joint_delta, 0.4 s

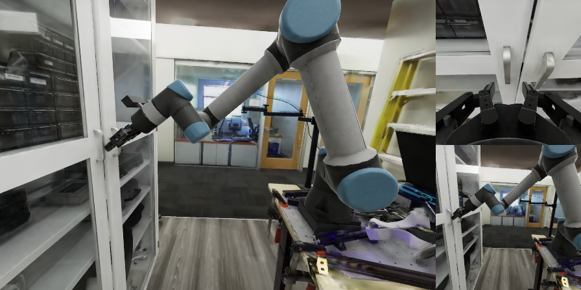R joints -191 -64 107 -182 -78 -10, 743 38 -14, 76 6 -64, 7 -100 0, 52. Camera 381 585 121, 4 -98 -20, -100 -5 6

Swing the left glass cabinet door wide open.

R510527458513491508464
